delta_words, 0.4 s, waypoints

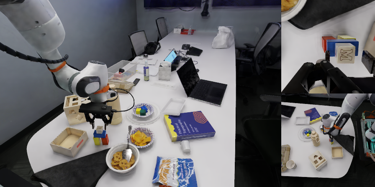R -236 562 584, -13 99 -11, -99 -13 3, 59. Camera 677, -2 53 85, 100 4 0

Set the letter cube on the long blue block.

R left 5 up 62 near 14 tipaway 0 close 1
